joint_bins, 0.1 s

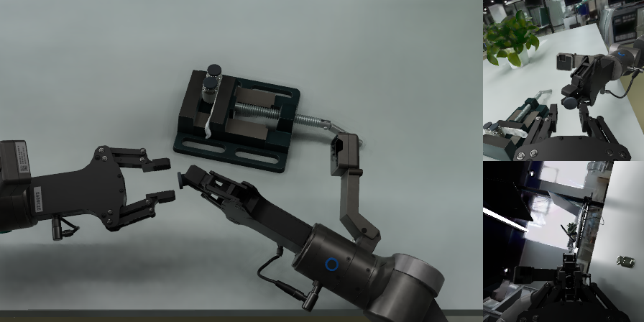R joints 19 19 -33 -75 96 33 26, 498 29 122, 47 87 15, 26 3 -97, 11. L joints -63 40 102 -58 -78 -48 -53, 494 64 121, 17 -99 2, -95 -17 -25, 29. Camera 155 8 735, 51 -4 -86, -1 -100 4

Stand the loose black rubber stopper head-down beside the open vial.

128 133 128 118 124 128 118 19 119 138 131 114 134 145 139 103
